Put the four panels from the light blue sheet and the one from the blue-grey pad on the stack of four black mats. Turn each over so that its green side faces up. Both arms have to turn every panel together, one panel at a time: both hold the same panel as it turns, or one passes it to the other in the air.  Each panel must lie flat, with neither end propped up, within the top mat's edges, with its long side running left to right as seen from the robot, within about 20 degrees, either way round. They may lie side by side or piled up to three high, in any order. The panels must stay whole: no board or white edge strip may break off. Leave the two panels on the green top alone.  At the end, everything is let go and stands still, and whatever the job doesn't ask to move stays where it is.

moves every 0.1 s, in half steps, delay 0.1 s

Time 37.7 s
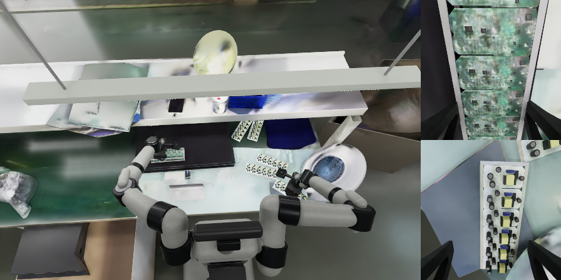C560 R599811358492600504553501585074e612698298 L430807405501600500508500400062e421717323

R510518497499502492500 L496506500
R512516493496502494500 L496506500
R512514493496502494500 L498508500
R510514493496502494500 L498508500
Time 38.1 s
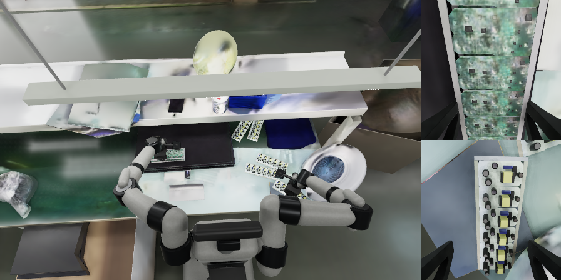C560 R600814358497600503554499584074e612700300 L430808405501600500508500400062e422718323

R508514495498502494500 L498508500
R510514495498502494500 L496506500
R508510495 L496506500
R506506494 L498504500
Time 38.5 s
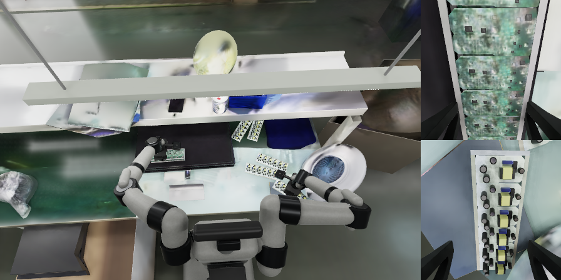C560 R601815358499600502555498584074e612702301 L430808405501600500508500400062e422718323

R506502496 L498504500
R506502496 L498504500
R504502494
R504504496
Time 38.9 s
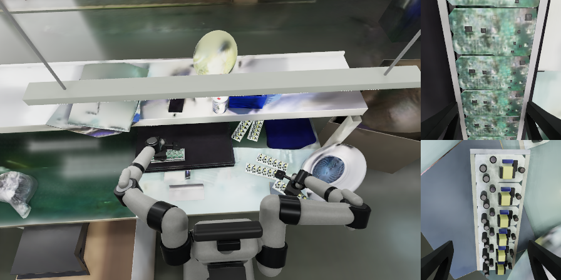C560 R601816358500600502555498584074e612702301 L429809405501600500508500400062e422719323

R504502496
hold
hold
hold
R502504500 L500500500500500500518
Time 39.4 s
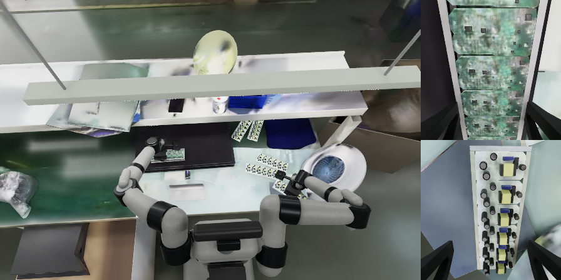C560 R602816358500600502555498584074e612702301 L430809405501600500508500400062e422719323

R502508502 L500500500500500500518
R502512504 L500500500500500500513
R499512508500502500500
R497510508
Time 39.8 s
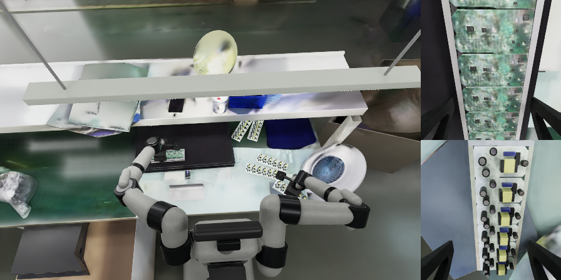C560 R603818357501600501555499583074e612703301 L430809405501600500508500400079e422719323

R497508508
R499504508
R499506508 L500498498
R499508510 L500496498
